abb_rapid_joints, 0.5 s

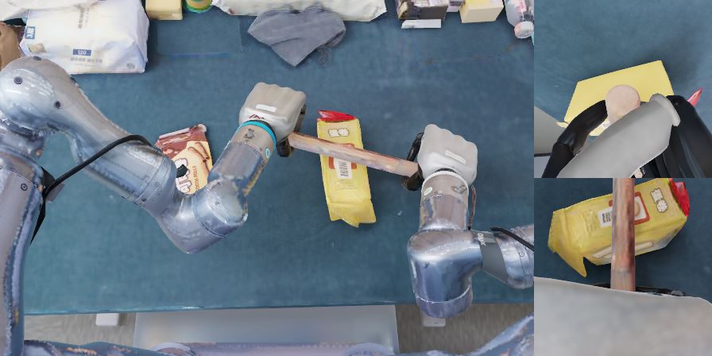R joints 39 -96 22 -126 -11 107 -45, 342 -215 100, 12 49 -87, 97 -24 0, 21, tips -22 100 108, -46 123 132, -43 84 83, -61 79 77, -73 80 61. L joints -83 -101 -19 -99 0 75 52, 389 -32 99, -12 -49 -87, 97 -24 0, 20, tips 13 98 113, 34 121 139, 29 76 82, 46 81 73, 59 83 56. Camera 0 4 849, 40 1 -92, 2 -100 0
T_ROB_R: MoveAbsJ [39.5,-95.5,22.1,-125.7,-10.9,106.9,-44.8], vmax, fine, tool0;
T_ROB_R: g_MoveTo 20.6;
T_ROB_R: Set_thumb [-22.4,99.8,107.8];
T_ROB_R: Set_index [-46.3,123.2,131.8];
T_ROB_R: Set_middle [-43.2,84.4,82.8];
T_ROB_R: Set_ring [-60.7,79.2,76.5];
T_ROB_R: Set_little [-72.5,80.2,60.9];
T_ROB_L: MoveAbsJ [-82.6,-100.6,-18.8,-99.2,-0.5,75.4,52.1], vmax, fine, tool0;
T_ROB_L: g_MoveTo 19.6;
T_ROB_L: Set_thumb [13.3,98.1,112.8];
T_ROB_L: Set_index [34.2,121.1,139.3];
T_ROB_L: Set_middle [28.6,76.0,81.8];
T_ROB_L: Set_ring [46.0,81.4,72.9];
T_ROB_L: Set_little [59.3,82.6,56.0];

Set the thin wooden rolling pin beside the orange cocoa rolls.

T_ROB_R: MoveAbsJ [39.2,-92.3,22.2,-128.1,-10.0,104.4,-45.5], vmax, fine, tool0;
T_ROB_R: g_MoveTo 0.0;
T_ROB_R: Set_thumb [-22.4,99.8,107.9];
T_ROB_L: MoveAbsJ [-84.0,-100.6,-21.0,-101.4,-4.6,78.8,53.1], vmax, fine, tool0;
T_ROB_L: g_MoveTo 0.0;
T_ROB_L: Set_thumb [13.5,97.8,113.5];
T_ROB_L: Set_index [34.2,121.0,139.3];
